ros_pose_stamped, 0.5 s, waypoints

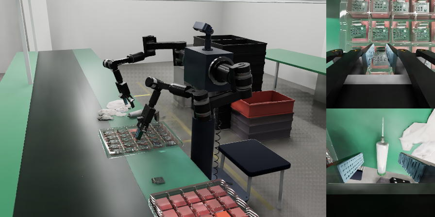R 406 -408 104, -32 -12 -94, 33 -94 0, 78. L 467 23 54, 42 -1 -91, 0 -100 1, 29. Camera 914 1670 859, -33 -88 -34, -94 35 0
right_pose: {position: {x: 0.4061, y: -0.4076, z: 0.1045}, orientation: {x: 0.971, y: 0.165, z: -0.171, w: 0.031}}
right_gripper: {position: 0.0778}
left_pose: {position: {x: 0.4667, y: 0.0228, z: 0.0539}, orientation: {x: 0.977, y: -0.001, z: 0.215, w: 0.003}}
left_gripper: {position: 0.0287}

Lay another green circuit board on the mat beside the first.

right_pose: {position: {x: 0.4063, y: -0.4103, z: 0.1043}, orientation: {x: 0.972, y: 0.158, z: -0.171, w: 0.031}}
right_gripper: {position: 0.0800}
left_pose: {position: {x: 0.4668, y: 0.0221, z: 0.0504}, orientation: {x: 0.977, y: 0.003, z: 0.215, w: 0.002}}
left_gripper: {position: 0.0301}
